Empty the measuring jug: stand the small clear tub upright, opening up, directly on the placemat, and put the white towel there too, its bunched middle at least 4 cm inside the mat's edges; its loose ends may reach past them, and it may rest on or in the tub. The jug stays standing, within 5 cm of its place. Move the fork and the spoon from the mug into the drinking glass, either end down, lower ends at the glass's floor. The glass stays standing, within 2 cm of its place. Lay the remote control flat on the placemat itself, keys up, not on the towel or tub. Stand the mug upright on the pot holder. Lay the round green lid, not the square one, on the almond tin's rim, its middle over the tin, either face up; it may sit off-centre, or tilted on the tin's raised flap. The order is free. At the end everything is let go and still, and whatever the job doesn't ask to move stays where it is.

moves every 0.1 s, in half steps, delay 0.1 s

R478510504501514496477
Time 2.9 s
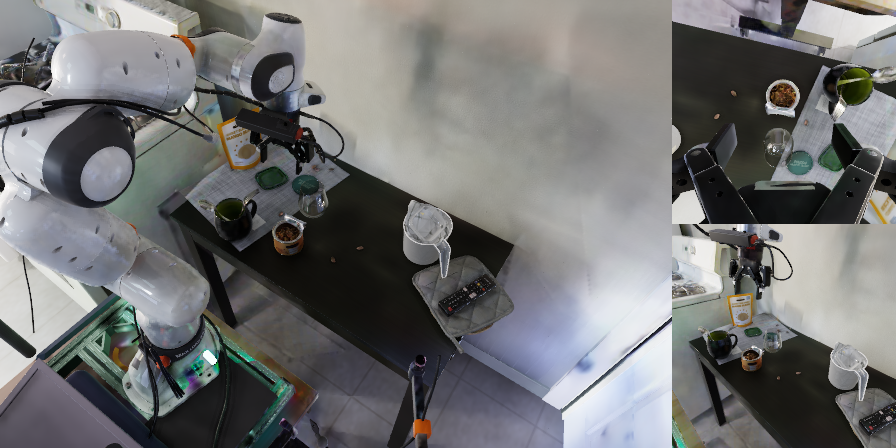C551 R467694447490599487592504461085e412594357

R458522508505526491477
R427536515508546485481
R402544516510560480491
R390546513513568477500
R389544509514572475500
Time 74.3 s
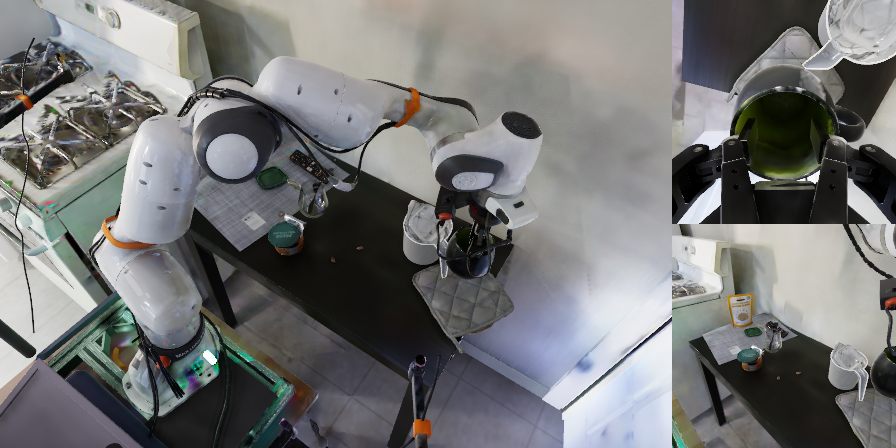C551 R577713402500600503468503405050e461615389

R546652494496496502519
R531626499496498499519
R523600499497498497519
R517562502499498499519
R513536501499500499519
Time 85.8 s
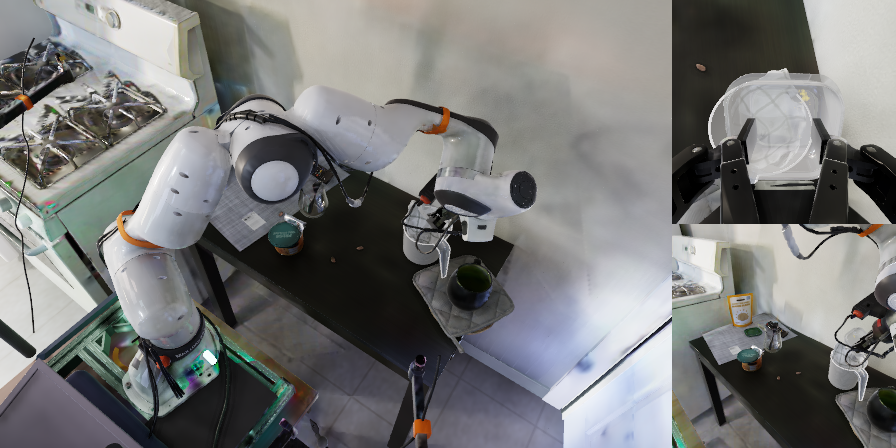C551 R563725443476579556431526432051e471623389

R495506490493500507518
R498504493495500506518
R501502496496500504518
R504500501499500501518
R507498504501500501518
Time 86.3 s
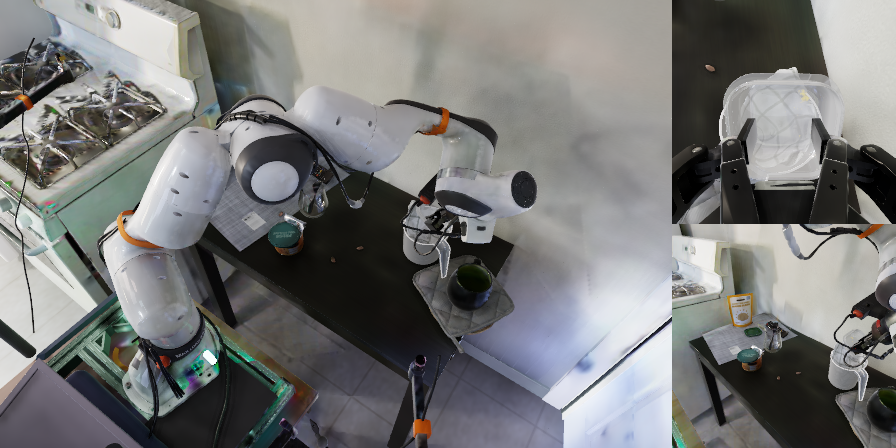C551 R561726441473580553430522432051e471623389

R506500505501500501518
R506502503500500500518
R504504501500500500518
R501504501500498500518
R501502501500500500518
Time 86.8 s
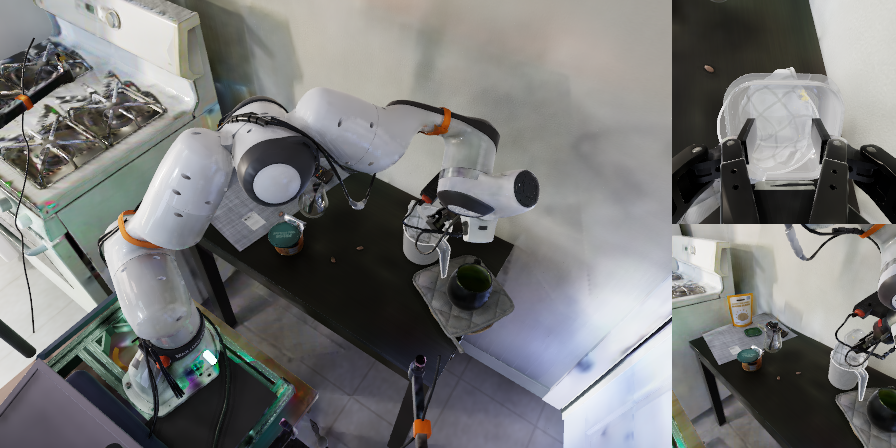C551 R562725442473580553430522432051e472624388

R500500500500500500518
R500500500500500500518
R500498500500500500518
R500498500500500500518
R483478506499498499518
R466456510500496497518
R423442525498494496518
R381432538498494496518
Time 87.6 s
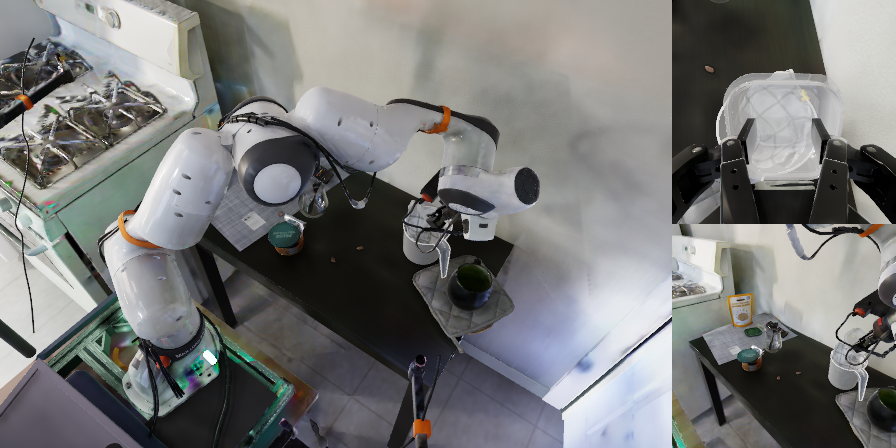C551 R561724443472580553432522431051e470623388

R342438548497492494518
R321448550497490492518
R311462547492478482518
R306474540488466475518
R306480537487460472518
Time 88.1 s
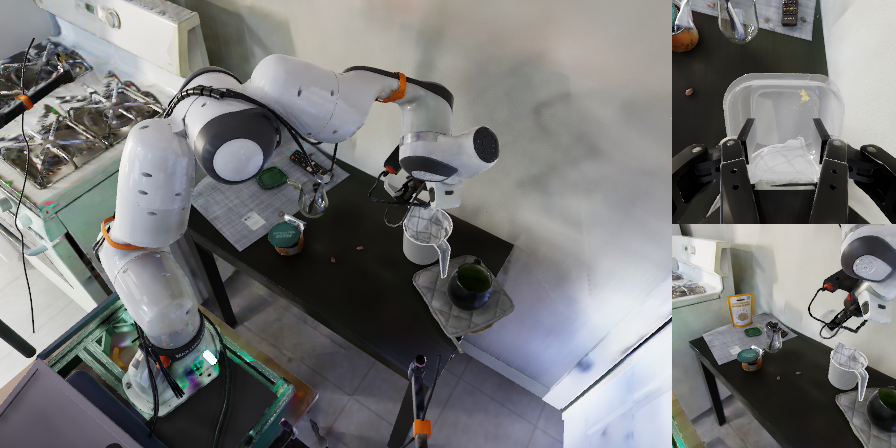C551 R538714454470583547441522422051e455610387

R309484537489458471518
R313486535490462472518
R316490532490466475518
R319492532493468478518
R322494532495472479518
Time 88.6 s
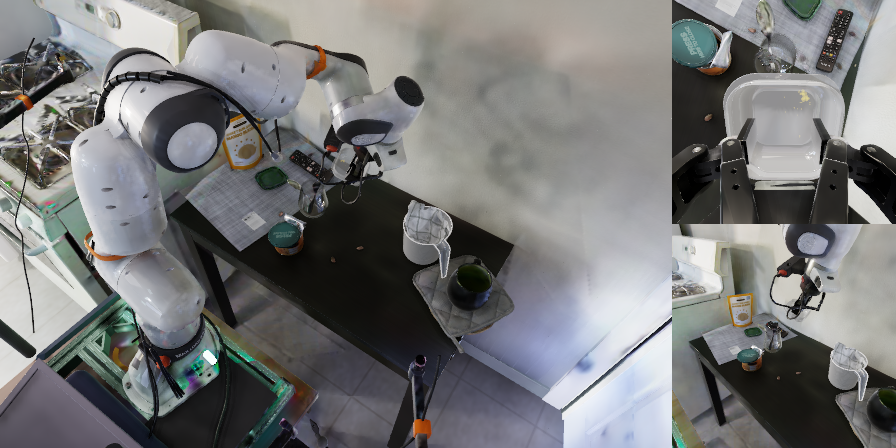C551 R505711465472591531467521408051e437600382

R324496532495472479518
R326498530495472479518
R329502530495472479518
R332506533495470479518
R334514533493466478518
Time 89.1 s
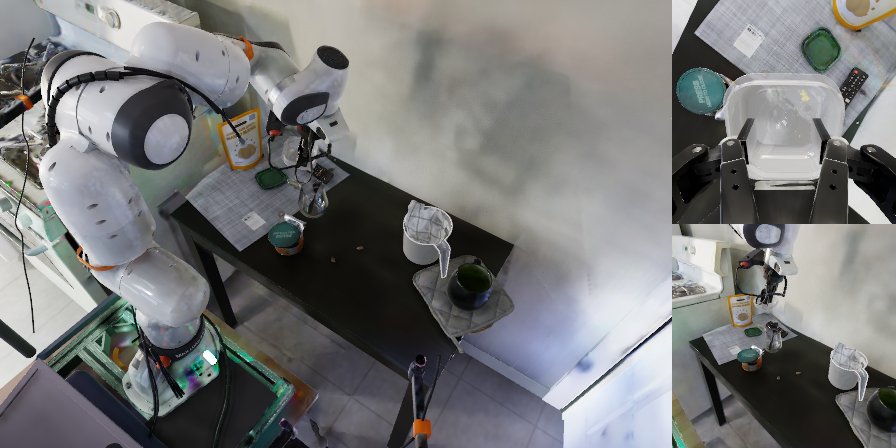C551 R473710476476595520489517402051e425596377

R339522534493462475518
R343534535492456473518
R346544535490452472518
R352564538492460476518
R359580542493468480518
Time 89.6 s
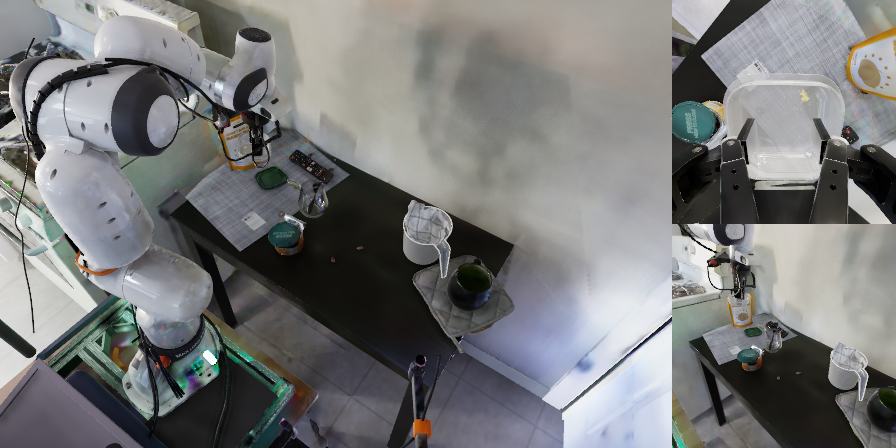C551 R442714484488599507518509402051e419596378

R372606542497478486518
R382622543497482492518
R401642540498486493518
R415654536498486496518
R438664530498486496518
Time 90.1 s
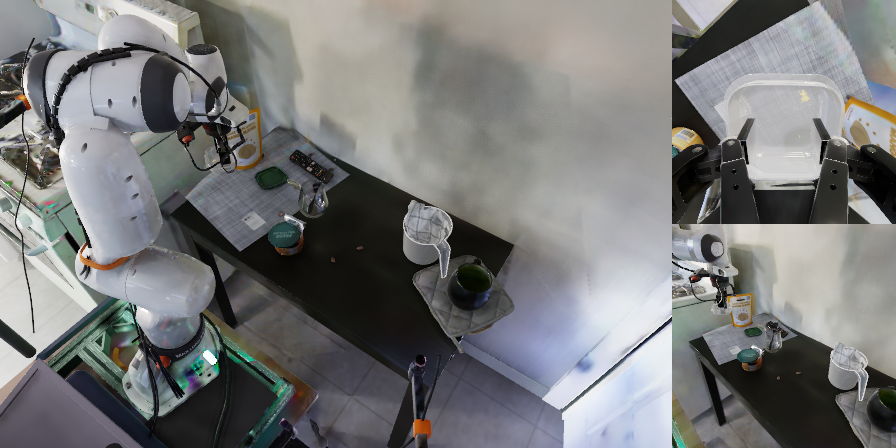C551 R419732491496600502532503405051e419600392

R451670523498486496518
R470650518498488496518
R484630515500490497518
R492592512500494497518
R498562509503496497518
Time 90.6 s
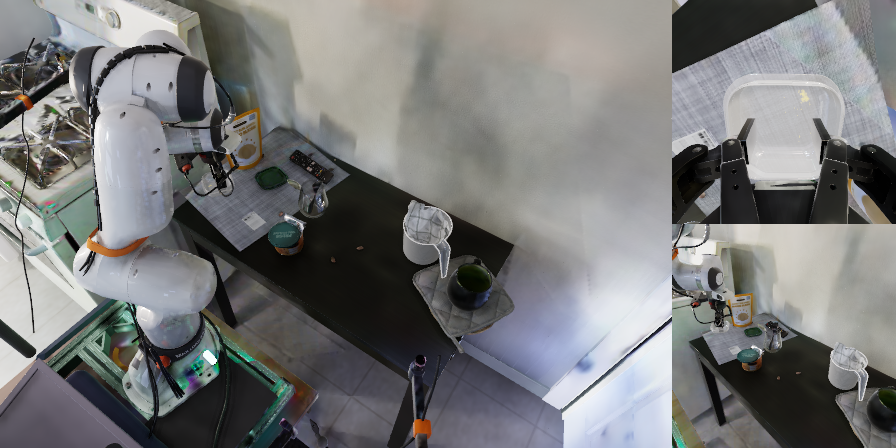C551 R411761493498600499538500408051e422612412

R499542507503496497518
R496534504504496498518
R496524502504496498518
R497516500504498498518
R499510499503498497518
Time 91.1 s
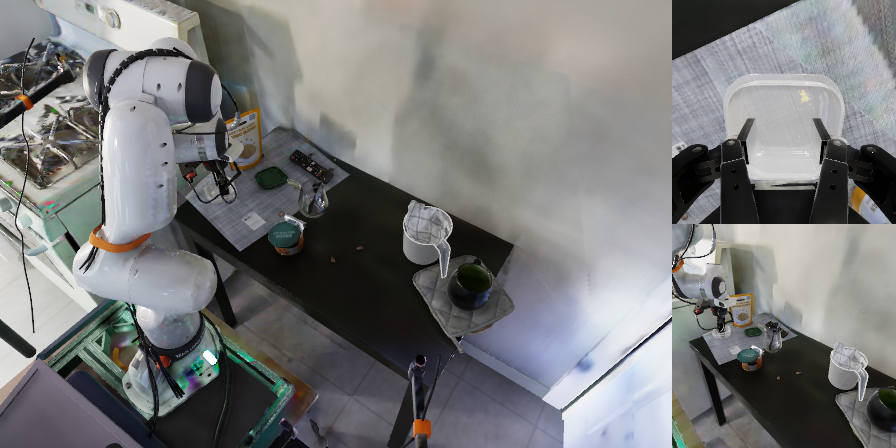C551 R412767494498600499538499408051e422616417

R499506499503498497518
R497504497503496497496
R496506496
R496504496
R497504494
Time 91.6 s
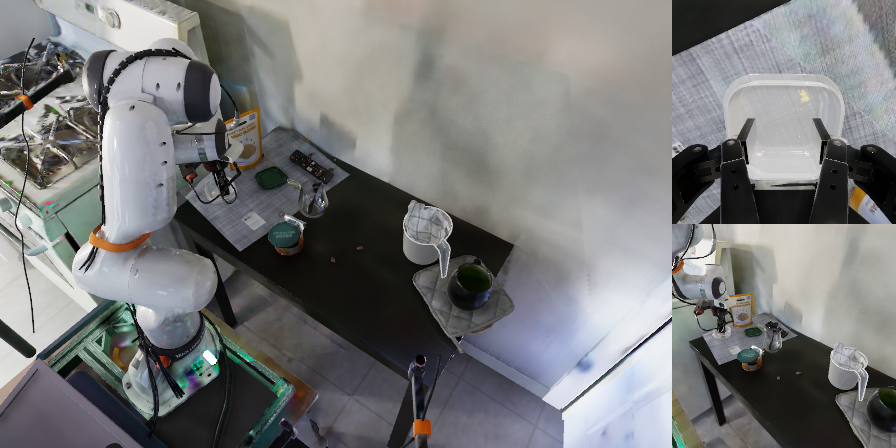C551 R411767495499600499539500408049e422617418

R500502494
R501500493
R503500494
R501498496
R500496497
